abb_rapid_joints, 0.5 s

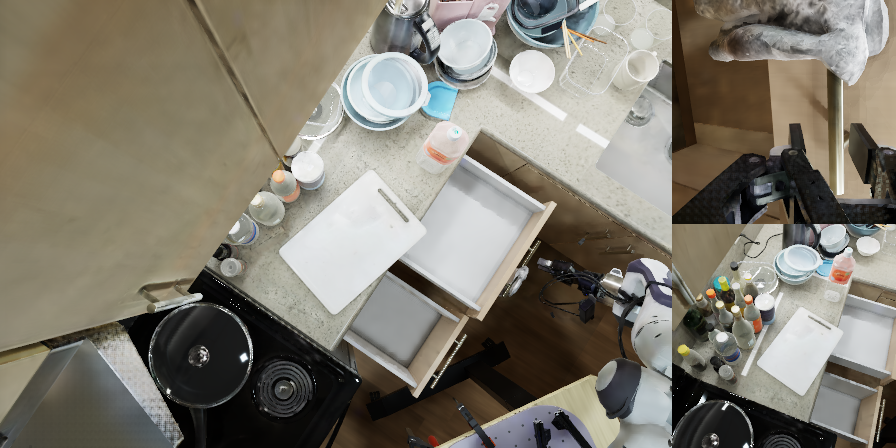R joints -51 69 -11 -90 79 109 -59, 426 -388 -73, 66 52 -54, 51 22 83, 35. Camera 702 173 1436, 7 -3 -100, -44 -90 0
MoveAbsJ [-51.4,68.9,-10.5,-90.4,79.3,109.4,-59.2], vmax, fine, tool0;
g_MoveTo 34.7;

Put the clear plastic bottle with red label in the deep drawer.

MoveAbsJ [-43.7,54.0,-12.7,-95.5,74.8,105.8,-19.4], vmax, fine, tool0;
g_MoveTo 39.4;
